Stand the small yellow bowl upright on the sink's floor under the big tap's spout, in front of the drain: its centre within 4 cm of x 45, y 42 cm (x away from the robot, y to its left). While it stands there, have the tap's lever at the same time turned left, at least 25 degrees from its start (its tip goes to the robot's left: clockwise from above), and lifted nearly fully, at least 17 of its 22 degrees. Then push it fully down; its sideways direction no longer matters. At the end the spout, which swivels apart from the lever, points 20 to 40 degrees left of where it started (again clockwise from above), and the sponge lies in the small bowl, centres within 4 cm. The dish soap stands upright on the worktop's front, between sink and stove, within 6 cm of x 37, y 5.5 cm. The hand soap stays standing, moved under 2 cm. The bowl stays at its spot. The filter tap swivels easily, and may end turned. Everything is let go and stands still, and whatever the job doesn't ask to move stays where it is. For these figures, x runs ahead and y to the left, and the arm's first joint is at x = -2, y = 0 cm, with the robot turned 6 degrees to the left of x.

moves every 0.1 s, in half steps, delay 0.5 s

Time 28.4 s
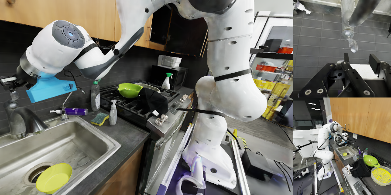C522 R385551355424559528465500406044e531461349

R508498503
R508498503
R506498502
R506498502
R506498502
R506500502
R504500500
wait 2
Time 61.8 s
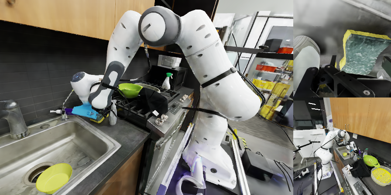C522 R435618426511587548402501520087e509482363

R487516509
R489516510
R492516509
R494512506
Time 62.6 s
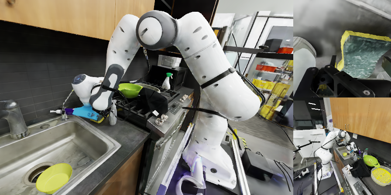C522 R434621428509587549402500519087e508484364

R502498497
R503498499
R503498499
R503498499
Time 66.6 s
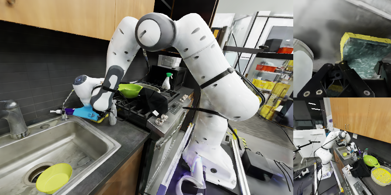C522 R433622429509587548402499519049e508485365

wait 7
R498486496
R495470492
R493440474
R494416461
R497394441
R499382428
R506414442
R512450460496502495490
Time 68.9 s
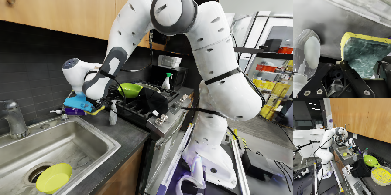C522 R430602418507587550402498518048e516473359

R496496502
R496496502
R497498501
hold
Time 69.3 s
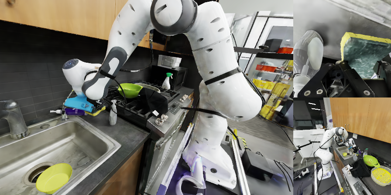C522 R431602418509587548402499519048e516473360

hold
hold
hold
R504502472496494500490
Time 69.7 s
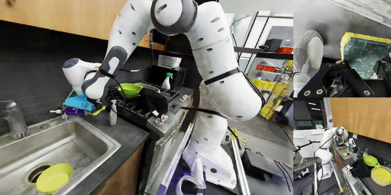C522 R431602418509587548402500519048e516473360

R509502442491488499490
R514502423488486500490
R522500410486484500490
R528496404484482499490
R528496409483482501490
R527496406483480501490
R528498404483480504490
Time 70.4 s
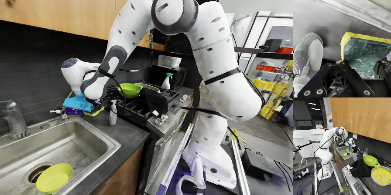C522 R430602412508588546401501515048e517472359

R527500410484480502490
R526502408484480502490
R525504406482480502490
R522504410483482504490
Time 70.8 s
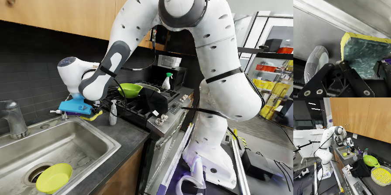C522 R433602400507591541400504508048e520469358

R515510410483482504490
R509514408483480504490
R506516413484482502490
R498524415484482502490
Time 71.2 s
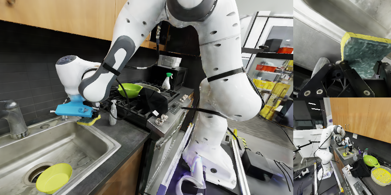C522 R435602385504594533400505496048e524465356

R489530414484482502490
R483534423484482502490
R473546423484484502490
R464556427484484502490
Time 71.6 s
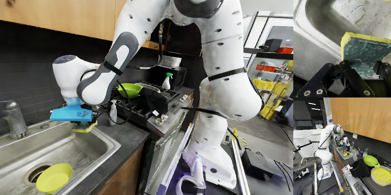C522 R436603371502597526401505486048e526464355

R457558434484486502490
R447564435484486502490
R442566434484484502490
R442566439486486503490
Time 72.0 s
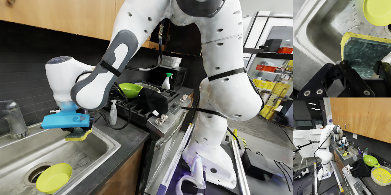C522 R436605359501598519403505478048e525465354

R445576441486488503490
R449584443486488503490
R452586450487490501490
R458598461489492502490
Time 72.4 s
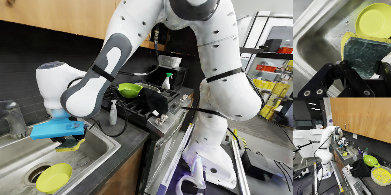C522 R432610348500599512405504470048e521468353

R464604472492494502490
R468604479493494503490
R474582485495496504490
R478574490497498505490
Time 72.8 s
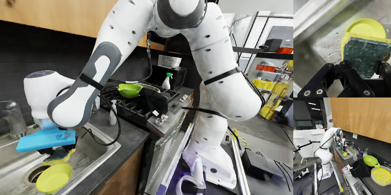C522 R426619338500600506408502461048e513476353

R480564494
R482558495498498503490
R483556496
R485552497
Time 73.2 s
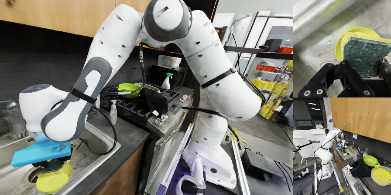C522 R423630334501600502409502458048e507485353

R488548497
R488544497
R489542498
R489542498
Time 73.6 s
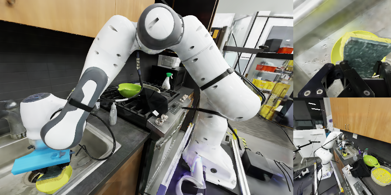C522 R422635333501600501409501458048e504489353

R489540498
R489534498
R490528501501498506490
R490524501501498506490
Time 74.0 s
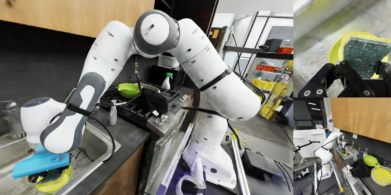C522 R422640333502600500409501458048e502493353

R493522500
R494520501
R495516504
R497510505
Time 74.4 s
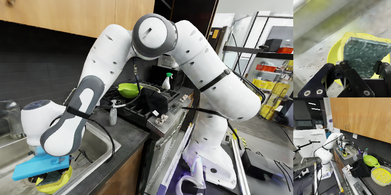C522 R422642333502600499409501458048e501495353

R498502503
hold
R500496500
R500496500
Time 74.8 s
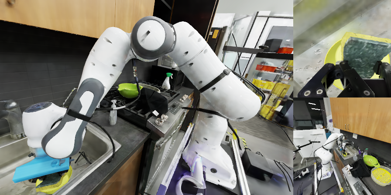C522 R421644332500600499410499457048e501496353

R502496501
R503496502
R503498502
R503498502
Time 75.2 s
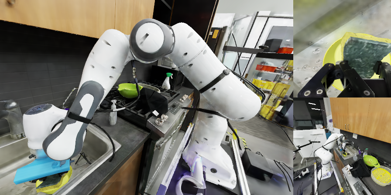C522 R420645332499600500410499456048e500497353

R504498500
R503498499
R503498499
R503498499
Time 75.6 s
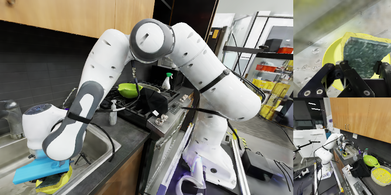C522 R420645332499600500410499457048e500497353

R504498500
R503498499
R503498499
R503498499
R504498500
R504498500
R504496500500500500533
R504496500500500500533
R503496499500500500531
R502494501500500500521
R502454501500500500511
R502414501
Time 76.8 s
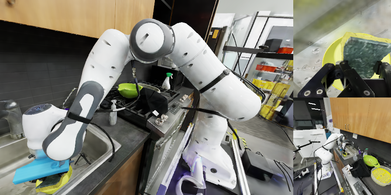C522 R420645333499600500410499457049e500497353

R511380512504498500500
R525362521508498503500
R543360537511496505500
R556368550516494508500
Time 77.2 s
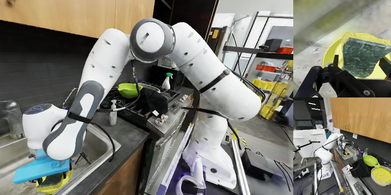C522 R420644333499600500410499457081e502494353

R564374563519494507500
R566378567521494509500
R564380567521494511500
R560380565521494511500
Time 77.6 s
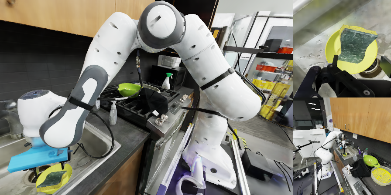C522 R419629334496600503410498456081e506486352

R558384568520494513500
R553386572520494513500
R551390580520492513500
R547394585520492513500
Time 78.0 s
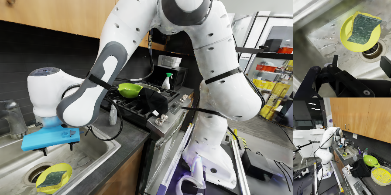C522 R427608344490599514412497452081e521469352

R544400590520492513500
R540404593520492513500
R537408598520492513500
R533410600520492513500
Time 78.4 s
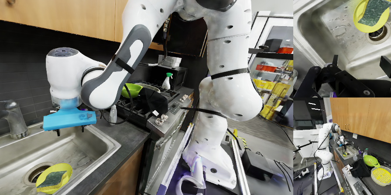C522 R433592355482595524414497449081e536458352

R529414607520492513500
R525416609520492513500
R515428602518492512500
R506440594516492513500
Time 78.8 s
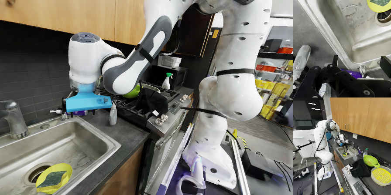C522 R439577370475591534416497446081e550451354

R497454582512492510500
R488466581512492510500
R479474584511492509500
R473478583511492509500
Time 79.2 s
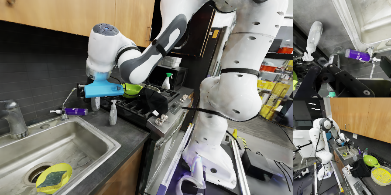C522 R444565387469585543417498444081e561448355

R461486587511492509500
R449492591511492509500
R441500588509492508500
R431514591507492507500
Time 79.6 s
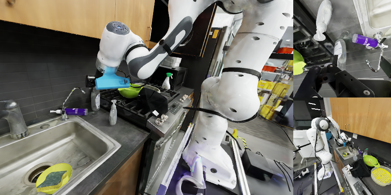C522 R445559398464580548419499442081e566448357

R424522592506494506500
R422528588507494504500
R416530589507492504500
R415532588507492504500
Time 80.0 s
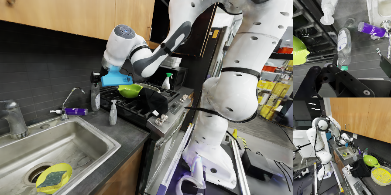C522 R444556410460575552420499440081e565448358

R420532584507492504500
R432528565505494503500
R436526554502492504500
R441522548502492504500
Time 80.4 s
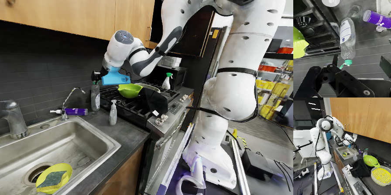C522 R439557423457572555420499439081e558450362

R445518545502492504500
R450518544502494501500
R455518537502494501500
R456518531502492501500
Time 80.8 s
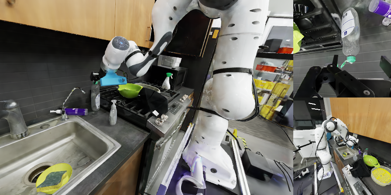C522 R432560434456569557421500439081e548453366

R458516528501492503500
R460516529499492502500
R461516527499494502500
R462516526500494500500
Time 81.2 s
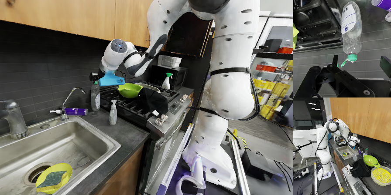C522 R429561439455568558421500439081e543455368

R466516519500494500500
R468514513500494500500
R471514512499494502500
R472512510499494502500
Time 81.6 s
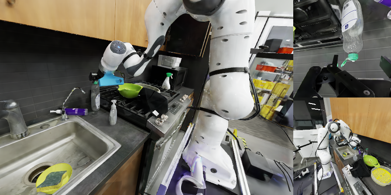C522 R427562442454567558421500438081e541457369

R473512509500494500500
R473512509500492500500
R477512509498494499500
R483510508
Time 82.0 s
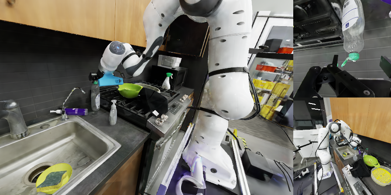C522 R426562443454567559421500438081e539457369

R490504505
R496500500
R499496497
R503496495
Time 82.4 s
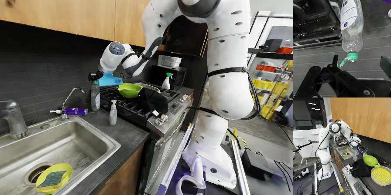C522 R424563443452566558423499437081e538458370

R503496495
R505496496
R507498497
R508498498
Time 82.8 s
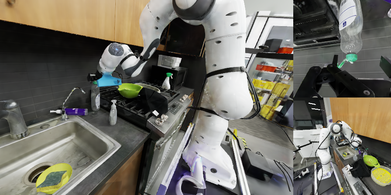C522 R423564445452567557423499436081e536460371

R508498498
R507498497
R507498497
R507498497
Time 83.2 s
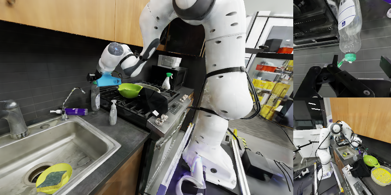C522 R422564444452567557424499436081e536460371

R507498497
R506498499
R503498499
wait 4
R487518520502500501508
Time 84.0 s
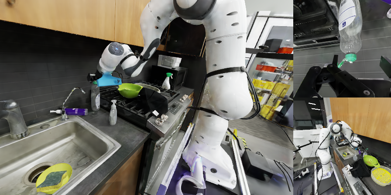C522 R423564444452567557423499436081e536459371

R474536540502500501508
R470542547502500501506
R454556556
R444562554
R440562549
R447548537
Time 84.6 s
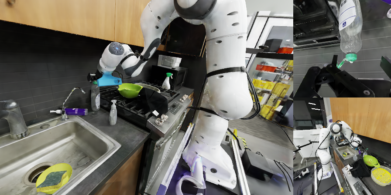C522 R423564445452567557423500436089e536460372

R451542532
R454536527500496504500
R458532525500496504500
R460532522500496504500
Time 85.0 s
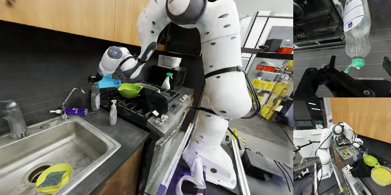C522 R421570452454567558422501437089e531464375

R462530518498496503500
R463530517498496503500
R466528516498496503500
R466528516498496503500
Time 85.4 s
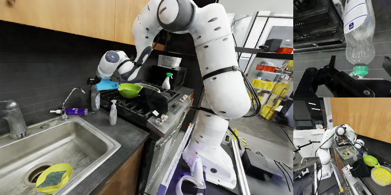C522 R417575456454567558422501437089e526469377

R467526514497496505500
R469524511497496505500
R472520506
R476518504
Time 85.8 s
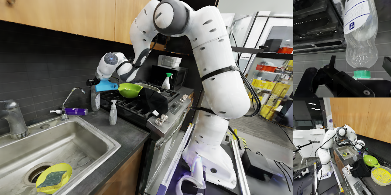C522 R416577458454567558422502437089e524471379

R477514502
R477514502
R477514502
R482514502
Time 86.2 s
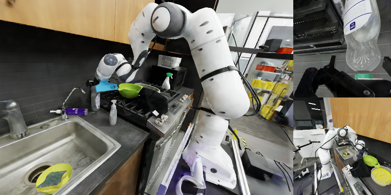C522 R414579459454567558423501437089e522473380

R488510504
R493506503
hold
R500496500
